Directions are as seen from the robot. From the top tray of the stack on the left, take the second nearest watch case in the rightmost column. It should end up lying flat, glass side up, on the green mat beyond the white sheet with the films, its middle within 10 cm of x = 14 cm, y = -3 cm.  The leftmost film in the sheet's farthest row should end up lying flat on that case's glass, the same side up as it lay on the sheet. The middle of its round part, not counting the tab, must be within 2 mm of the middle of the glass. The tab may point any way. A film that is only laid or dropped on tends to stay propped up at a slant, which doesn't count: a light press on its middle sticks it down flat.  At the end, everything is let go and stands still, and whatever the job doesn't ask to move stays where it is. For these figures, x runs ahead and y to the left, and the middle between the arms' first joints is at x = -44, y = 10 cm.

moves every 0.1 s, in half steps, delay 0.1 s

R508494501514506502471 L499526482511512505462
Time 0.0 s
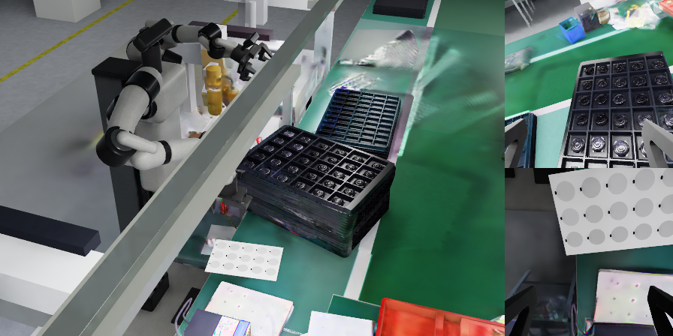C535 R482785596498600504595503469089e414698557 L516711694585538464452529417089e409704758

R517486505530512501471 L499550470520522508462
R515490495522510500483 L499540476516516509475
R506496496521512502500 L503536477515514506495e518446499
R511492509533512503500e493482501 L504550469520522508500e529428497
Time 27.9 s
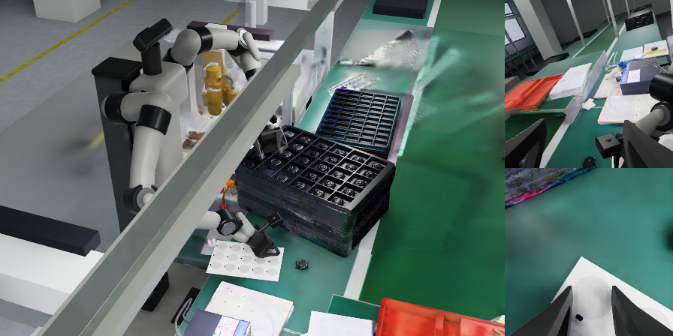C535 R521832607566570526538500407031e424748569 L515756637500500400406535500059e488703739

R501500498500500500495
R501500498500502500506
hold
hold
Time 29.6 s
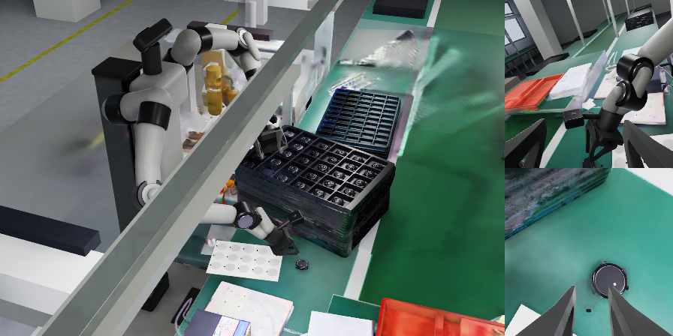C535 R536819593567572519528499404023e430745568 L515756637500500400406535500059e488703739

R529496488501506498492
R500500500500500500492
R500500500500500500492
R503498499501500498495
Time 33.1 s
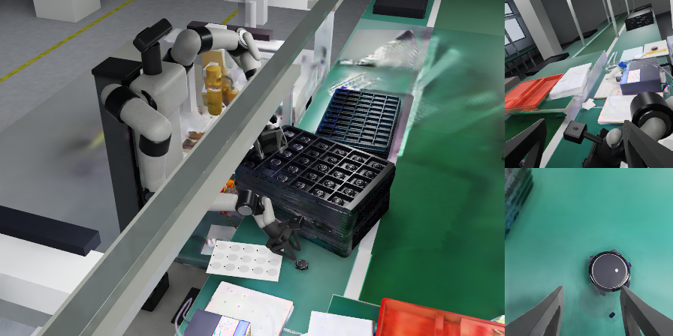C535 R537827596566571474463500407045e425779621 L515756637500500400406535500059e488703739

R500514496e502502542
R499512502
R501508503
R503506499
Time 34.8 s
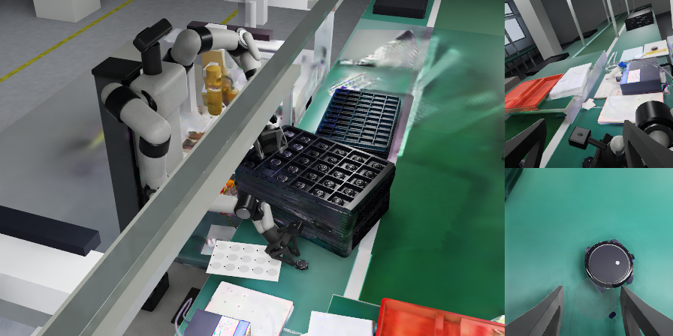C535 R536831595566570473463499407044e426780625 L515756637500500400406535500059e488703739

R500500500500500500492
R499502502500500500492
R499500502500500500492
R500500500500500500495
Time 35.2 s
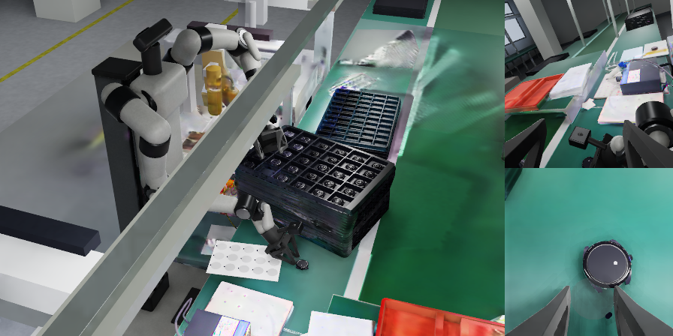C535 R536831595566570473463499407032e426780625 L515756637500500400406535500059e488703739

hold
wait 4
R498494504500498500500
R498488506500496500500
R493486508500490500500
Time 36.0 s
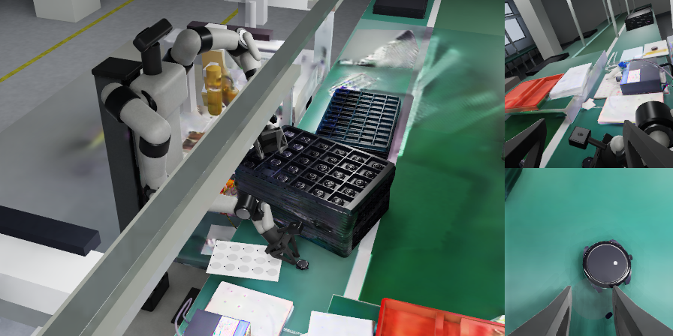C535 R537830595566570473463499407032e425780624 L515756637500500400406535500059e488703739

R487492512500486500500
R482502508501490503500
R484508508501492503500e485504516
R489506511502492501500e489502521
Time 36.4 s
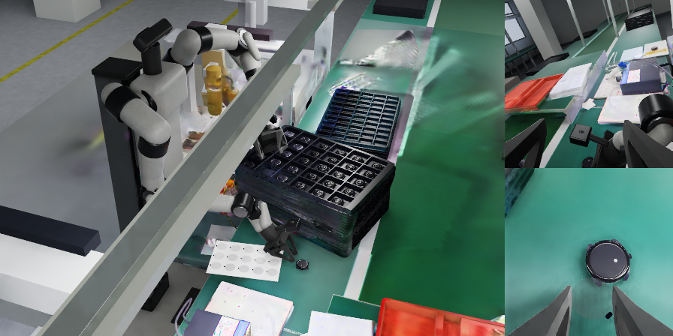C535 R535829597568570478470499404032e422780623 L515756637500500400406535500059e488703739

R488508508502494501500
R491504501
R494504498
R493510497
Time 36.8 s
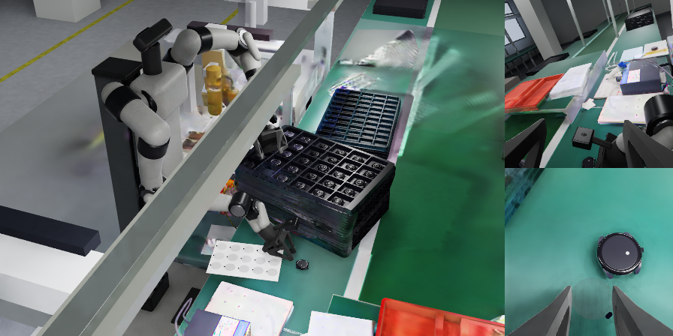C535 R534830598569570481473500404032e421780625 L515756637500500400406535500059e488703739

R494508498
R495504496
R495504496
R497504497
R497502497
R497502497
R497502497
hold
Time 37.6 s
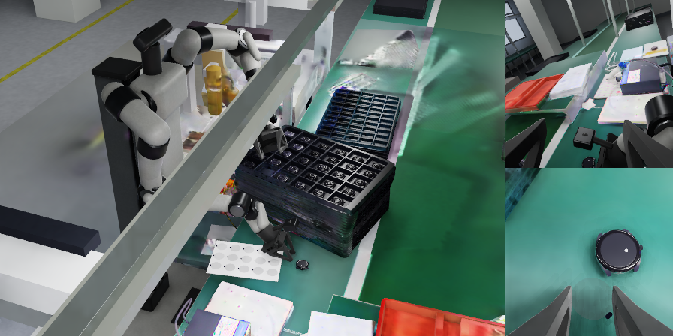C535 R533830598569570480473500404032e421781625 L515756637500500400406535500059e488703739

hold
hold
hold
R500502500500500500512
R500504500500500500512
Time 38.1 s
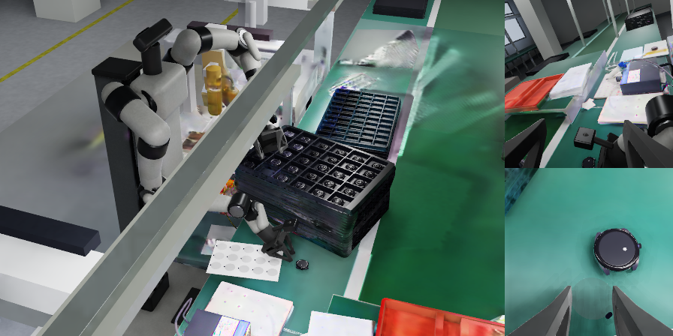C535 R533830598569570480473500404035e420781624 L515756637500500400406535500059e488703739

R504502502500492500508
R505500504499484502500
R502500501499482502500
R505496498500484500500
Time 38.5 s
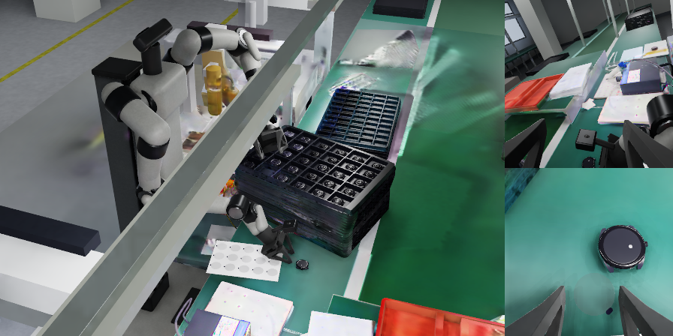C535 R533832598570570485479500402043e419781623 L515756637500500400406535500059e488703739

R502504501499490502500e499500493
R502504501
hold
hold
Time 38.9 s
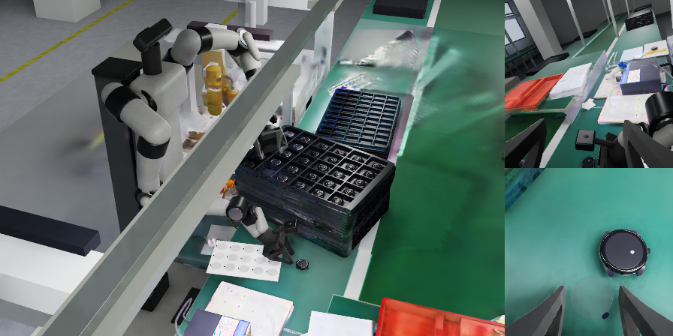C535 R533832598570570488485498401043e419781620 L515756637500500400406535500059e488703739

hold
hold
hold
hold
hold
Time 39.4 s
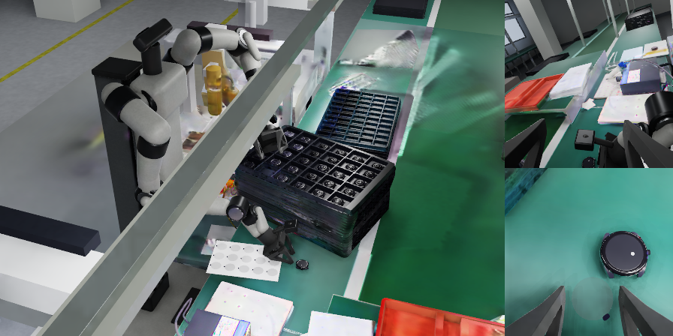C535 R534832598570570489485499401043e419781620 L515756637500500400406535500059e488703739

R500504500
R502506501
R502504501
R499506502
R500504500
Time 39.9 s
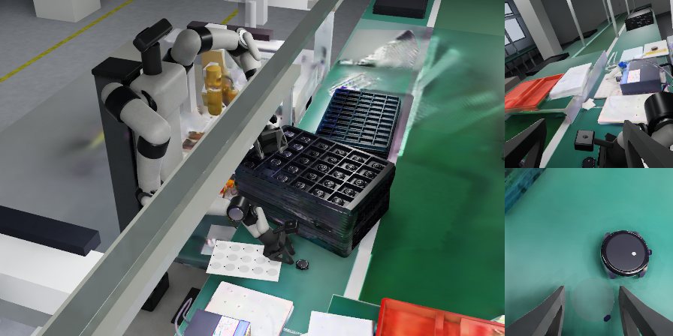C535 R534832598570570489485499401043e420780620 L515756637500500400406535500059e488703739

R500504500
R499504502
R499504502
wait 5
R498502499500500500495
R498502499500500500495
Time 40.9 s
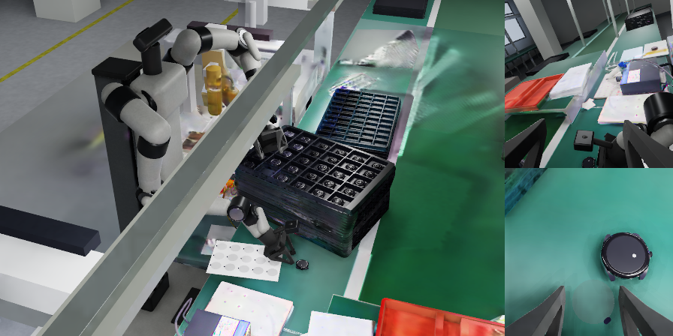C535 R534832598570570489485499401042e420780620 L515756637500500400406535500059e488703739

R498500499500500500492
R499500497500502500492
R499500497500502500492
R499500497500500500494
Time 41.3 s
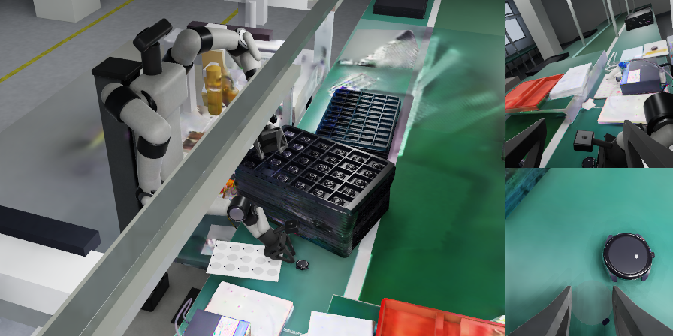C535 R534832598571570489485500401031e420780620 L515756637500500400406535500059e488703739

R498500499500500500495
hold
hold
R500500500500500500506
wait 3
R500488500
R501476498
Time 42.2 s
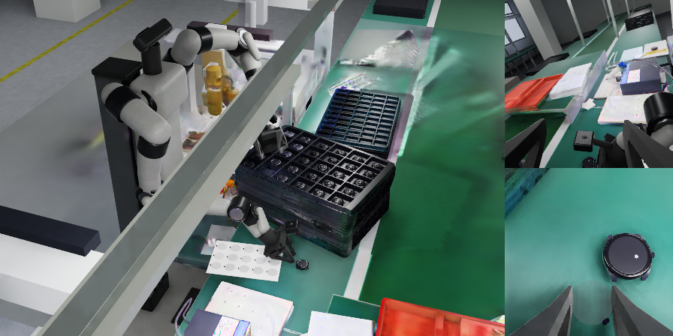C535 R534832598571570489485500401031e420780619 L515756637500500400406535500059e488703739

R504458500500490500500
R510442502501480498500
R520448493500474500500
R536450486499472497500
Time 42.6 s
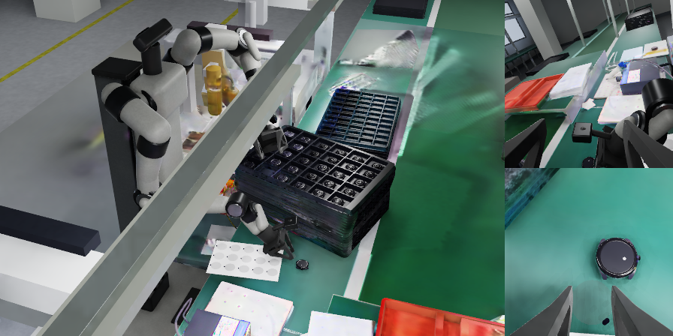C535 R534826597570571494492500400031e419780616 L515756637500500400406535500059e488703739

R536468480499474497500
R527486481498478499500
R519496484499482502500
R520494493500482500500
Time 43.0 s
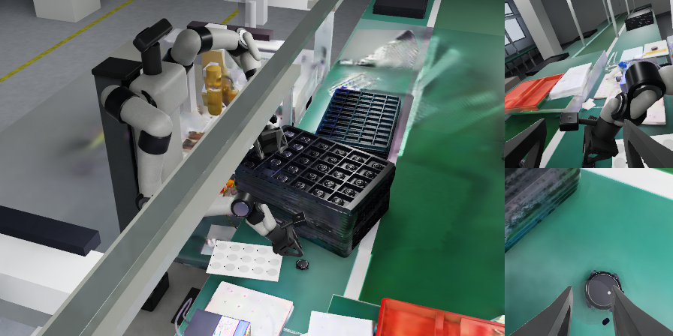C535 R539821593570571506509500400031e423777605 L515756637500500400406535500059e488703739

R517494494501484498500
R517490494499486497500
R513494494499488497500
R509496499501492498500
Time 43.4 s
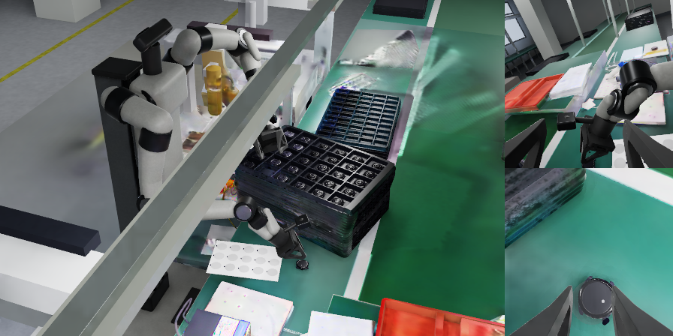C535 R542821592570571512517499401031e424775600 L515756637500500400406535500059e488703739

R506500502501492498500
R507502503500492500500
R508506501500492500500
R507500503501494498500
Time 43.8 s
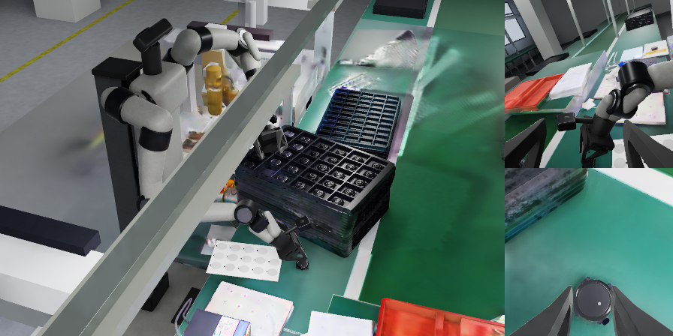C535 R542823591569571514521500402031e425774599 L515756637500500400406535500059e488703739

R505496504
R504496506
R504494506
R504494506
R505494504
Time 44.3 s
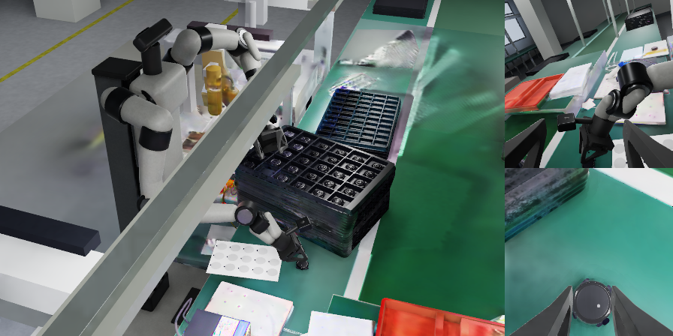C535 R542823591569571515521500402031e425774598 L515756637500500400406535500059e488703739

R504496502
R503498503
hold
hold
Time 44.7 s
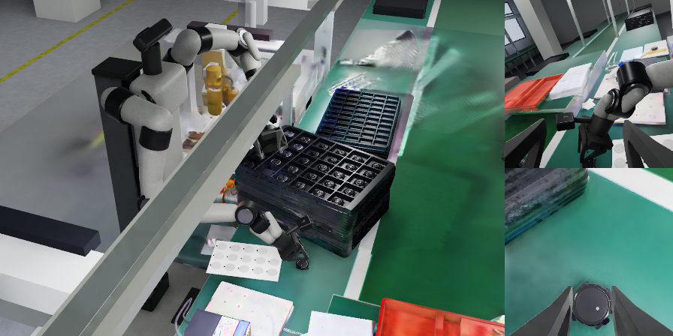C535 R543822591570570515522499402031e425774598 L515756637500500400406535500059e488703739

R499506502
R499512502
R500518500
R500518500
R500512500
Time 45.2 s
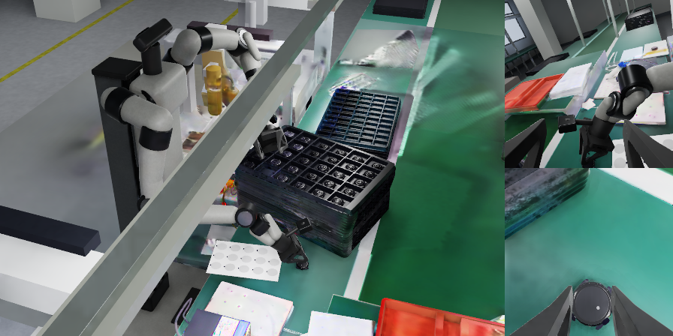C535 R542825591569571516522500403031e425774598 L515756637500500400406535500059e488703739

R500508500
R502510501
R502510501
R501510498
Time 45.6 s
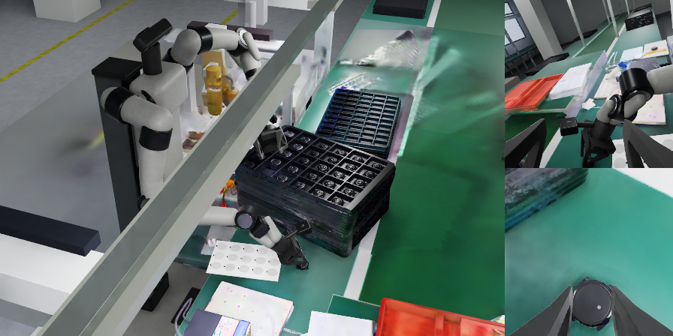C535 R542827591569571516523500403031e426774598 L515756637500500400406535500059e488703739

R503508499
R501508498
R501506498
R501506498
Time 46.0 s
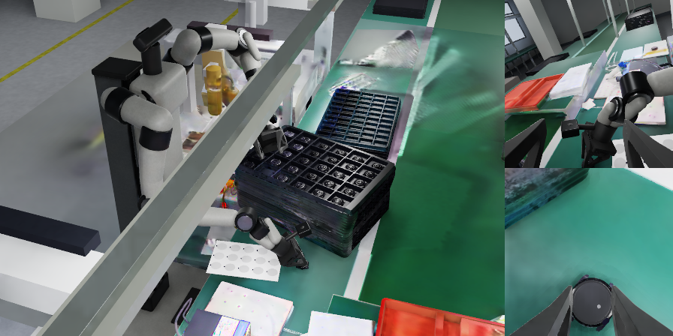C535 R542828591569570517523500403031e426774598 L515756637500500400406535500059e488703739

R502506496
R503502497
hold
hold
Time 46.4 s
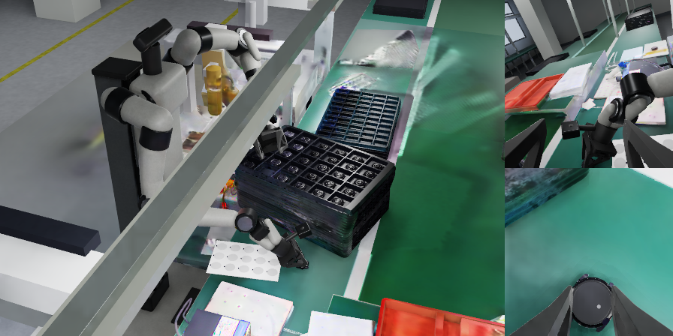C535 R542829592569570517523500403031e426774599 L515756637500500400406535500059e488703739

hold
hold
hold
hold
hold
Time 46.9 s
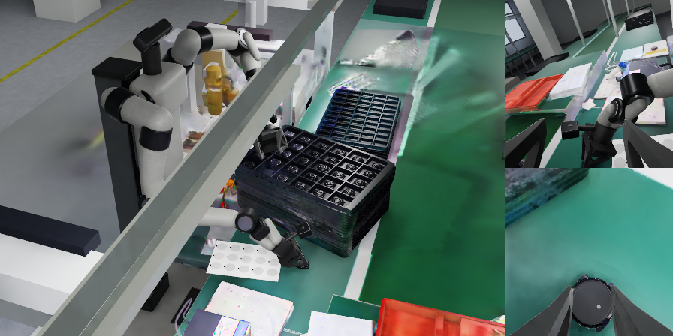C535 R543829592569570516523500403031e426774599 L515756637500500400406535500059e488703739

R498500499500500500514
R498500499500500500511
R500500500500500500507
hold
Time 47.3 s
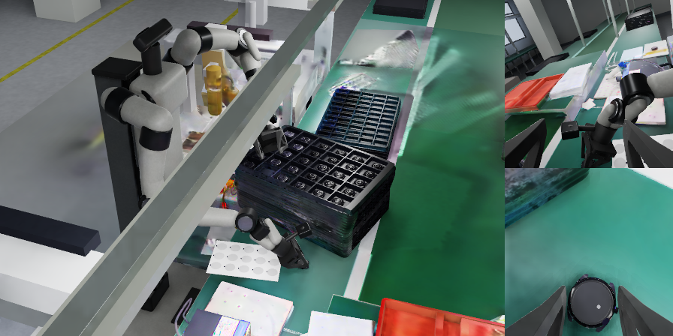C535 R543829592569570516523500403041e426774599 L515756637500500400406535500059e488703739

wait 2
R505494498
R510488496
R515480495
R522474494
R515482495
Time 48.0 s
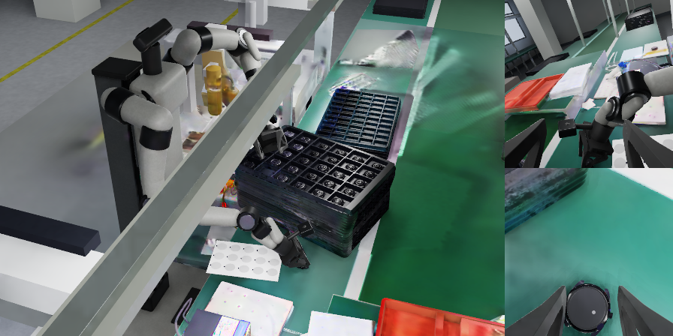C535 R545826591570570516522499403041e428773598 L515756637500500400406535500059e488703739

R506492500
R497504501
R497504501
R497504501
